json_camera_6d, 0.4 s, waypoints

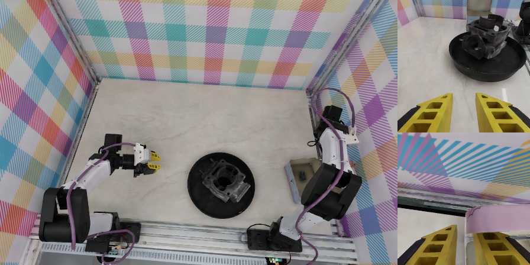R 531 67 949, 58 35 73, 9 87 -49, 16. L -157 117 923, 92 8 37, 12 87 -48, 24. Camera 1000, 1 -48 -88
{"right": {"position": [0.531, 0.067, 0.949], "rotation": [0.806, -0.355, -0.473, 0.092, 0.866, -0.492], "gripper": 0.016}, "left": {"position": [-0.157, 0.117, 0.923], "rotation": [0.362, -0.490, -0.793, 0.119, 0.868, -0.482], "gripper": 0.024}}

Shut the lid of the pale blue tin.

{"right": {"position": [0.531, 0.067, 0.949], "rotation": [0.806, -0.354, -0.474, 0.092, 0.866, -0.491], "gripper": 0.000}, "left": {"position": [-0.157, 0.117, 0.923], "rotation": [0.362, -0.490, -0.793, 0.120, 0.868, -0.482], "gripper": 0.024}}
